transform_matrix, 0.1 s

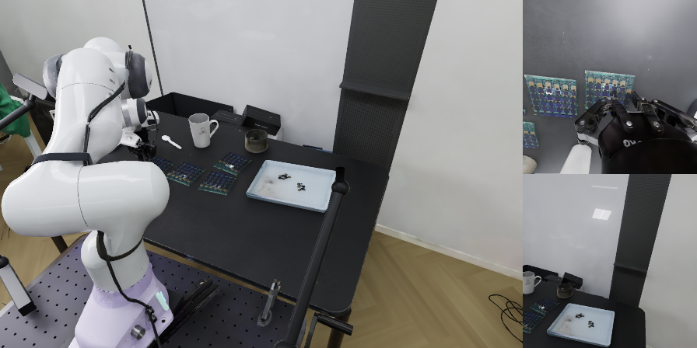R 564 433 27, 1 1 -100, 0 100 1, 37. Camera -285 -437 862, 71 31 -63, 39 -92 -1
matrix: -1.000 -0.002 0.010 0.564 -0.002 1.000 0.007 0.433 -0.010 0.007 -1.000 0.027; gripper: 0.037

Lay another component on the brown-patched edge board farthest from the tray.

matrix: -1.000 -0.013 0.006 0.565 -0.013 1.000 0.002 0.396 -0.006 0.002 -1.000 0.055; gripper: 0.041
